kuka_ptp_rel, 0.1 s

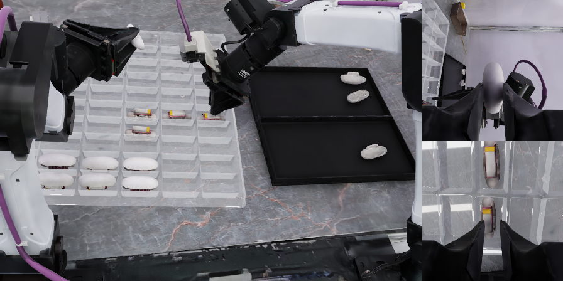R joints 35 120 90 -37 -27 -49, 350 7 53, 2 57 -82, 100 -1 1, 20. L joints -3 94 27 66 29 -90, 387 172 181, 85 -52 -2, 2 0 100, 22. Camera -266 190 713, 61 -20 -77, -12 -98 16

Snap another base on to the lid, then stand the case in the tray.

R: PTP_REL {A1 -0.01, A2 0.28, A3 -0.10, A4 0.09, A5 -0.04, A6 -0.01}
R: GRIP(19.2)
L: GRIP(0.0)
